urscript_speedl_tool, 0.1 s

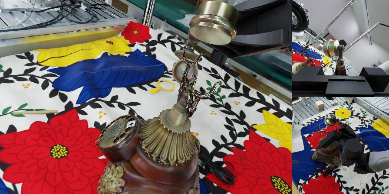R 125 98 342, -96 -6 -27, -13 -75 64, 32. Camera 369, 14 60 79, 98 -22 0

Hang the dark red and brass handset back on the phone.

speedl(in_tool([0.009, 0.002, 0.003, 0.01, -0.03, 0.00]), a=5)
rq_move(255)
